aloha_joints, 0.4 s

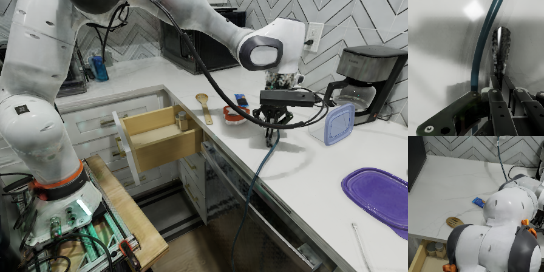R joints 2 31 -35 -96 19 121 -77, 587 -313 13, -4 -2 -100, -60 80 0, 10. Camera 29 -605 418, 54 62 -57, 74 -67 -2
[0.030, 0.549, -0.605, -1.679, 0.329, 2.111, -1.337, 0.12]

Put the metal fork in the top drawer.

[0.008, 0.546, -0.582, -1.692, 0.362, 2.139, -1.372, 0.00]
